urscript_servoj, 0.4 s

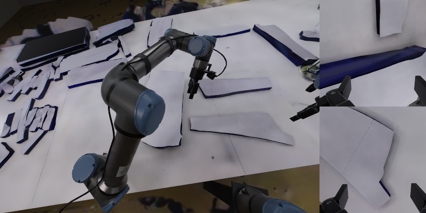R joints -104 -103 -104 -77 101 -54, 442 -583 127, -19 23 -95, 60 -75 -30, 87. L joints -116 -137 -50 -119 83 60, 489 -33 141, -58 15 -80, -82 -13 56, 88. Camera 77 4 747, 45 19 -87, 21 -97 -10
servoj([-1.8110, -1.7915, -1.8166, -1.3497, 1.7558, -0.9504]) # right
rq_move(1) # right
servoj([-2.0217, -2.3878, -0.8714, -2.0814, 1.4553, 1.0549]) # left
rq_move(0) # left

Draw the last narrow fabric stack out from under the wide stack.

servoj([-1.8110, -1.7903, -1.8166, -1.3499, 1.7558, -0.9503]) # right
rq_move(0) # right
servoj([-2.0235, -2.3878, -0.8677, -2.0845, 1.4569, 1.0593]) # left
